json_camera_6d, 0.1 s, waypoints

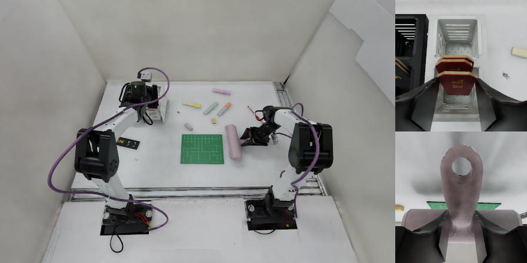R 232 52 904, -35 51 79, 6 85 -52, 29. L -239 -171 916, 1 -50 86, 100 2 0, 49. Camera 852, 0 -52 -85
{"right": {"position": [0.232, 0.052, 0.904], "rotation": [0.936, 0.132, 0.327, 0.063, 0.850, -0.523], "gripper": 0.029}, "left": {"position": [-0.239, -0.171, 0.916], "rotation": [0.019, -0.864, -0.504, 1.000, 0.021, 0.001], "gripper": 0.049}}

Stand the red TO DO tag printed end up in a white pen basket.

{"right": {"position": [0.232, 0.052, 0.904], "rotation": [0.937, 0.131, 0.325, 0.065, 0.846, -0.529], "gripper": 0.000}, "left": {"position": [-0.239, -0.171, 0.917], "rotation": [0.023, -0.861, -0.508, 1.000, 0.020, 0.011], "gripper": 0.038}}
